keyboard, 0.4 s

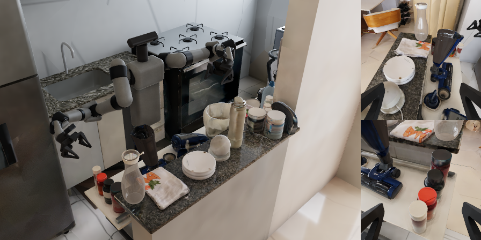R -455 1068 1301, 85 34 -41, -44 0 -90, 88. L 161 810 1526, -58 34 -74, -79 0 61, 89. Camera 1284, 0 56 83, 100 0 0

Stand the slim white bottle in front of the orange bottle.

esc
